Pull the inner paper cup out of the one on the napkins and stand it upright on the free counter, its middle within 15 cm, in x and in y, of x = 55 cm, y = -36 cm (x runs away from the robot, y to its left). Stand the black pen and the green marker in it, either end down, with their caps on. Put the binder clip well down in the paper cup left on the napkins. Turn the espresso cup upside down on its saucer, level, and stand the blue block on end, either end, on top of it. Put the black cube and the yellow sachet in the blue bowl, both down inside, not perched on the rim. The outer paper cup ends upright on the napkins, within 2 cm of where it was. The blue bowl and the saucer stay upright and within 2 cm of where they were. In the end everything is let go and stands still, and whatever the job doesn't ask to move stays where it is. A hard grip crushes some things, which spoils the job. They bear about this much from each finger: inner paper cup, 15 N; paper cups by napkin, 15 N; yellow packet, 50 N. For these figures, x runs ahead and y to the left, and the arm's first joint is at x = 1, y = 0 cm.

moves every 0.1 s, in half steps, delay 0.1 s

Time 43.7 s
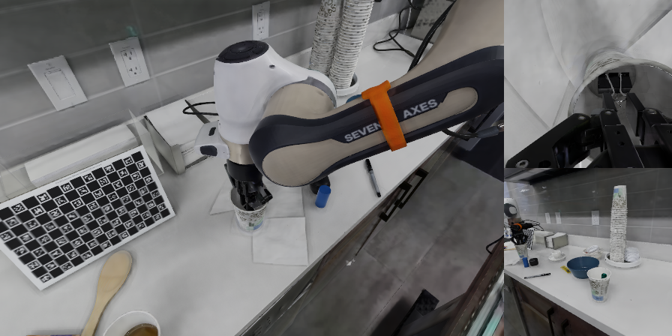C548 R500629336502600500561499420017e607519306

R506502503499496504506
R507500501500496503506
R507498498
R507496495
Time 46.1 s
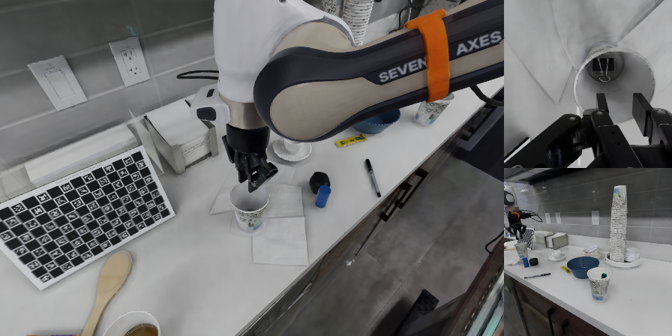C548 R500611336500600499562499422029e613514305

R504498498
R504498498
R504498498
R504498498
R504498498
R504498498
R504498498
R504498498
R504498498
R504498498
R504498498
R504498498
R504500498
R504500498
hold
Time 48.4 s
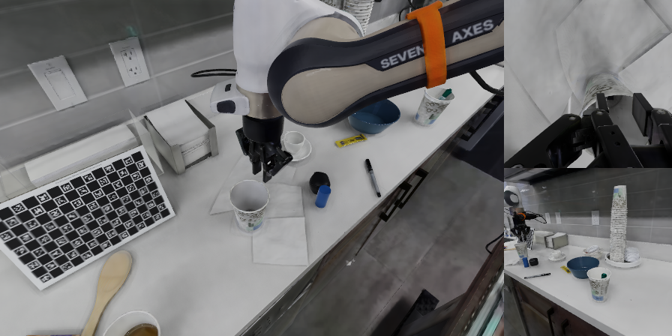C548 R509613346503600497568496427029e616512308

R605530596489462501500e544482529
R613530596488460505500e548480527
R620532594486458506500e552478525
R627532589486458509500e555478522
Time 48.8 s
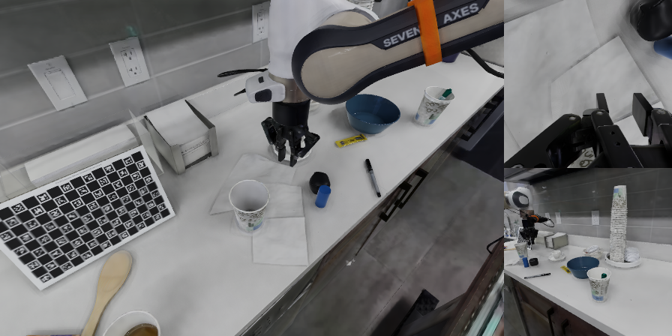C548 R526618361506599492579490439029e622510312

R632532583488456511500e558478519
R636532576487456512500e559478515
R637532566488456513500e557478511
R633530555488458516500e557480508
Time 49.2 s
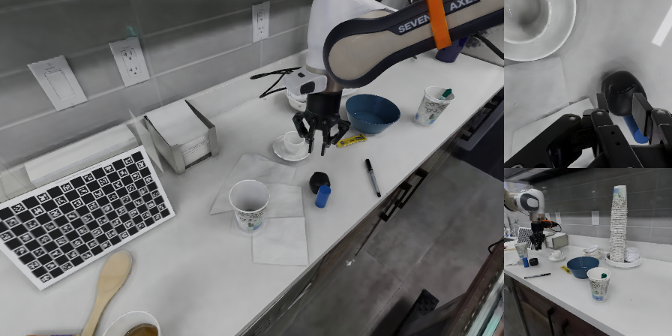C548 R551623375507598483590487459029e630507316

R630528547490460518500e555480504
R622526537490462518500e554482500
R615524530492464517500e548482497
R603520523494466519500e545484495
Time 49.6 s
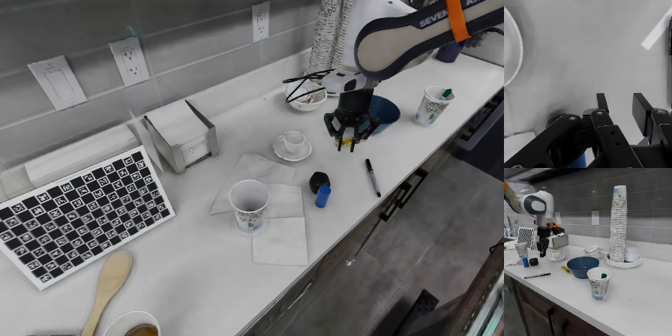C548 R572628381505597477597489476029e638505318

R592518518495470517500e539486492
R577516513498472517500e534488492
R562512512499476516500e528490493
R543508509501480514500e522492493
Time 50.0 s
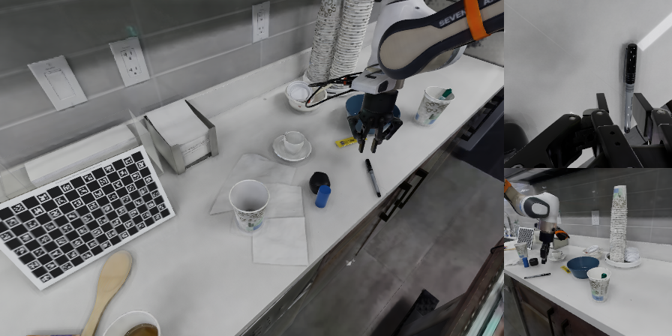C548 R585631383503596474599494488029e642503317

R525504509501486511500e515494495
R508500509502490510500e508496497
R496500510503494508500
R492498512505494507500
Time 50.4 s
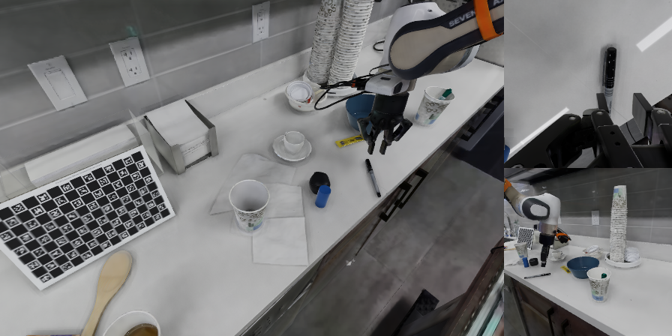C548 R590632382501596472600497493029e645503317

R492498512505496507500
R492498515505496507500
R492500515505496507500
R495500512504498504500
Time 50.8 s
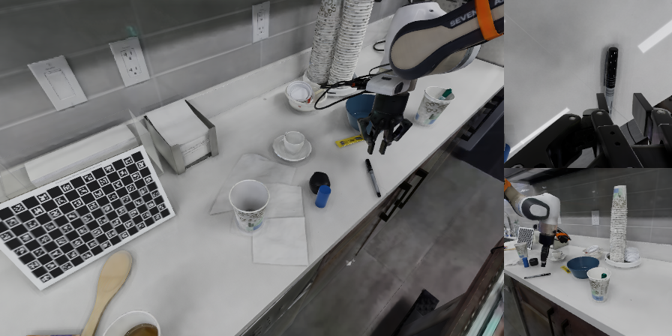C548 R590631383500596473600498494029e645502317

R498500509
hold
hold
hold
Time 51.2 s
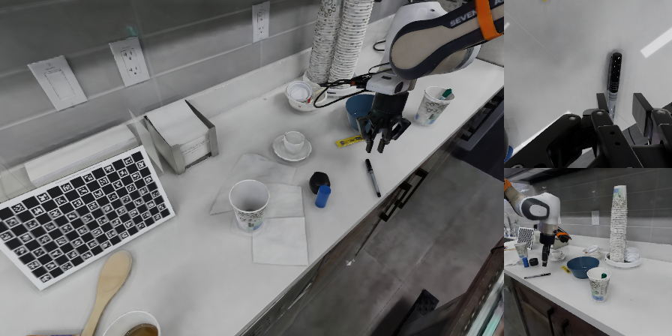C548 R589631384499597474600500495029e645502317

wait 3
R500506500
R501512501
R502516504
R503520505
R502524507
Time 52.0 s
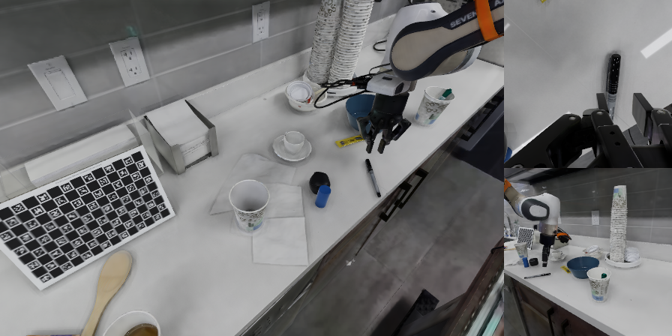C548 R590632384499597475600500495029e645503317

R502528510
R501530511
R501532511
R498530511
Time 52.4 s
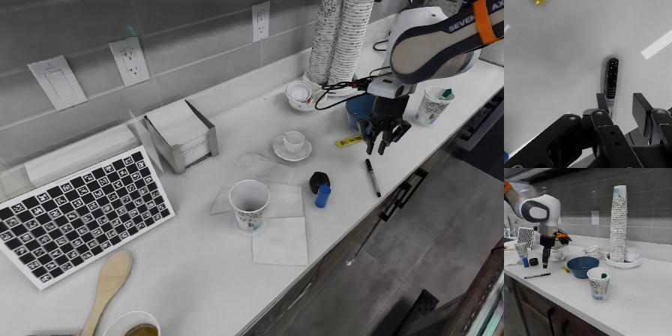C548 R590634384499597475600500495029e645503317

R498530509
R496530507
R497532506
R496534504
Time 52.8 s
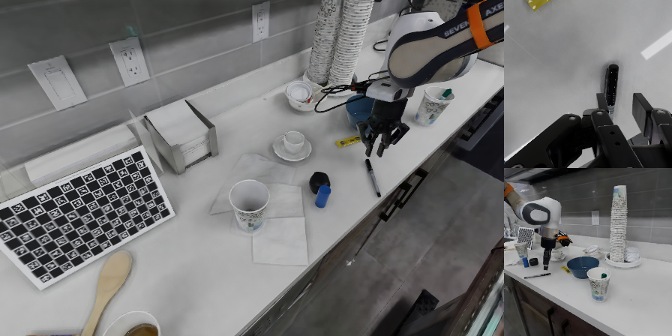C548 R591637385499597475600500495028e644504319

R497534503
R497534503
R497534503
R496532504
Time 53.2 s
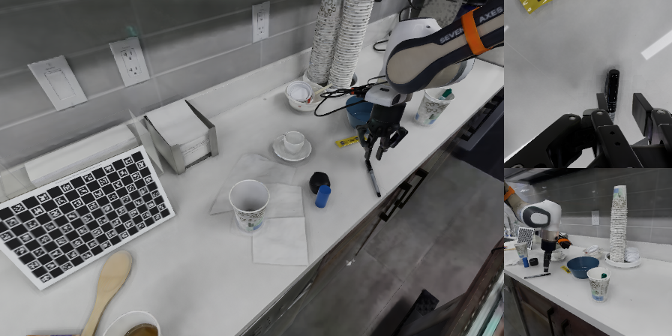C548 R591640384499597475600500495028e643504320

R495530503e496514529
R495530503e496514529
R497530503
R502532504
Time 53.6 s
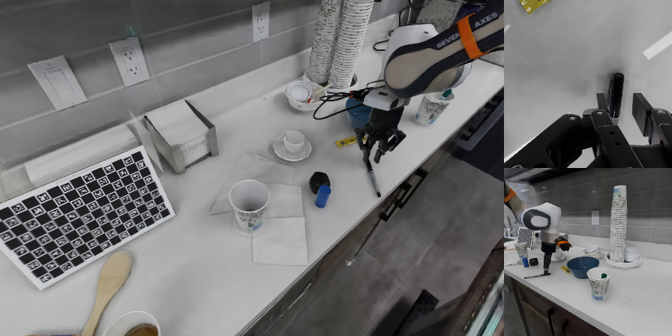C548 R590643384498597474600501494028e643505322

R500530503
R499530504
R499532504
R499532504
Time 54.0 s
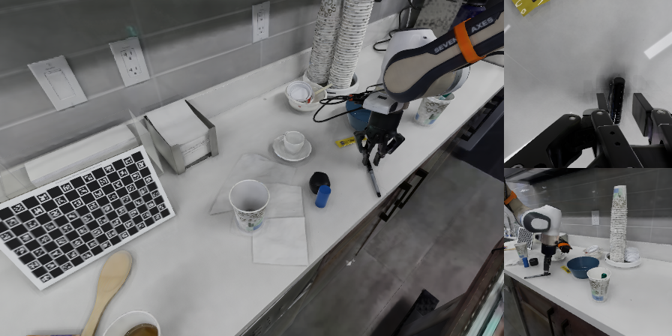C548 R591645384498597474600501494028e643506323

R499534504
R499528504
R500522506
R500500500500500500500
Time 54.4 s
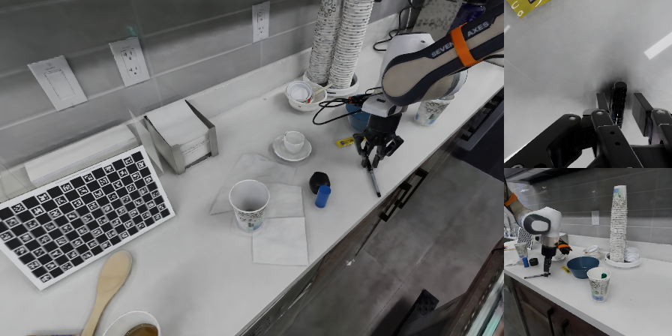C548 R591646384498597474600501494029e643506324

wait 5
R499500501500498497500
R499498504
R500498506
R500500506
R500498506498498496472
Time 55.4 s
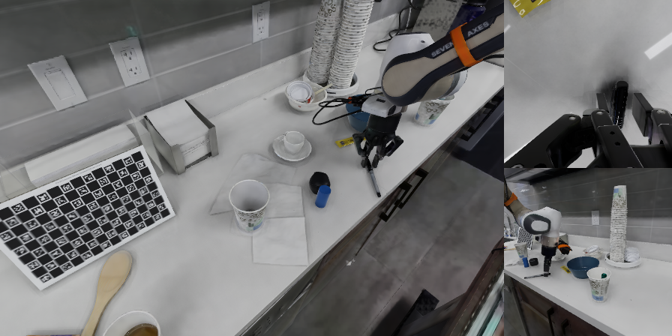C548 R590646383498597474600501494029e643506324

R500498506498498496472
R500498506498498496475
R502500504498498496485
R501502501498498496488
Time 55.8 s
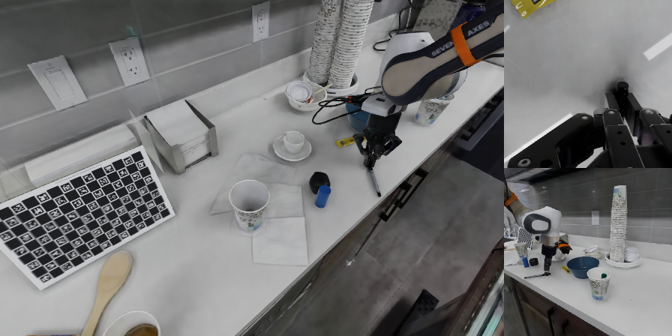C548 R590646384498597475600501495013e643506324

R501504501499500499488
R499486501499502499488
R499470501
R499442501
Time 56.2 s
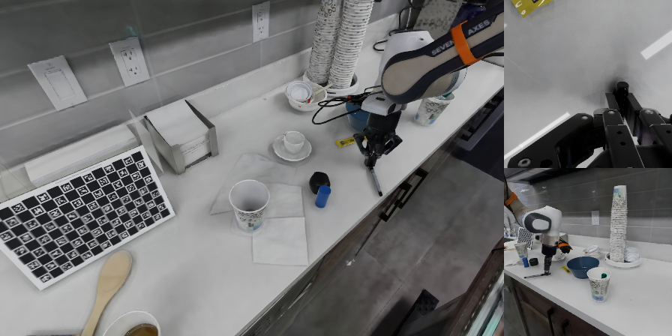C548 R591645384499597474600500496013e643506324

R500420500
R503396500
R505382497
R507388495
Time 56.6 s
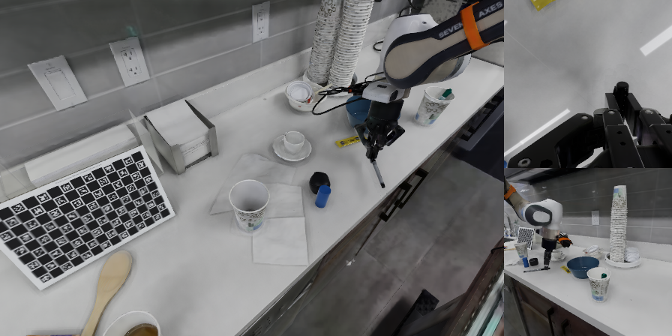C548 R589636385500596473600499495013e644504320

R508402494
R510436495
R510466495
R508488497
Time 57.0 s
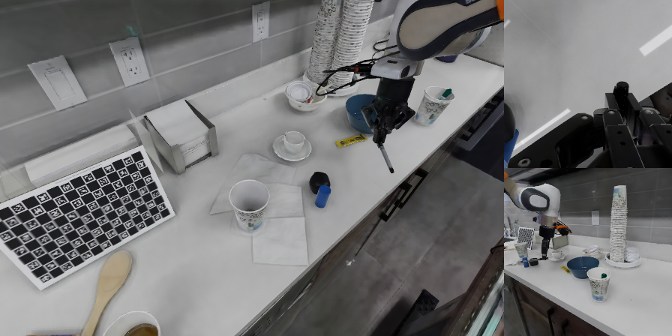C548 R589621384499596474600499496013e648501314

R508498497
R507500498
R507500498
R505500497
R504500496
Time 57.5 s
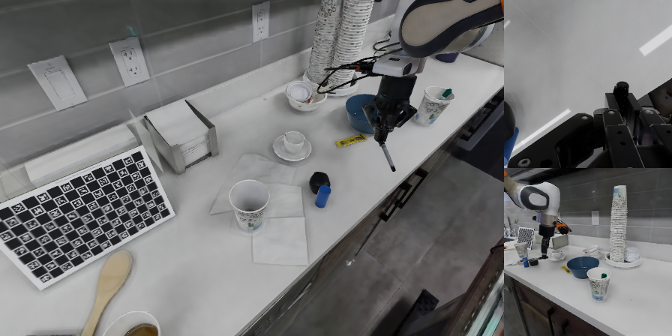C548 R590621385499596474600499495013e648501313

R504500496
R501498496
hold
hold
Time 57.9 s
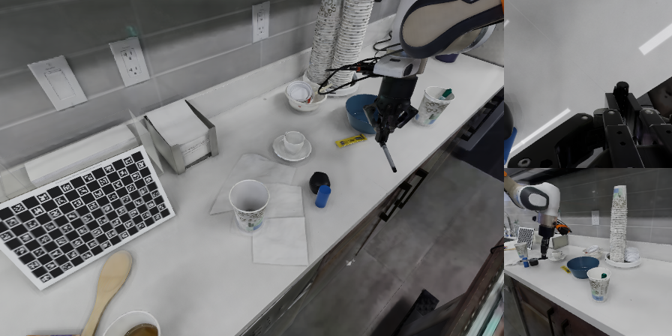C548 R591621384500596473600499495013e648501313

hold
hold
hold
R497502503
